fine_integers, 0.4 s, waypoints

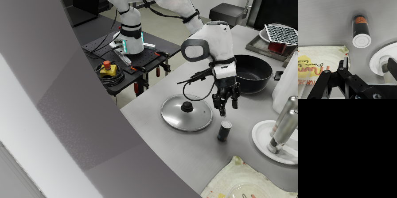R 720 -202 155, 41 -9 -91, 20 98 -1, 67. Camera 891 -884 783, -49 57 -67, 76 65 0
71970,-20171,15531,2698,26985,-739,6730

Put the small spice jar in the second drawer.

72318,-20763,7184,2662,27298,-618,6701
